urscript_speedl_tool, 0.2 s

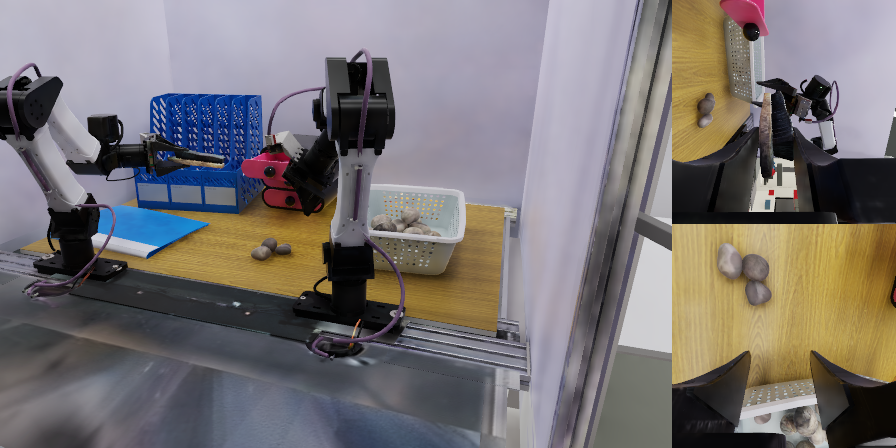R -61 358 1064, -52 79 33, 18 -27 94, 61. L -366 286 1178, 96 2 29, 2 -100 2, 33. Camera 493, 0 36 93, 100 0 0

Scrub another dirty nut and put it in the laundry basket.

speedl(in_tool([0.043, -0.113, 0.118, 0.18, 0.01, -0.02]), a=5) # right
rq_move(71) # right
speedl(in_tool([0.000, 0.000, 0.000, 0.00, 0.00, 0.00]), a=5) # left
rq_move(255) # left
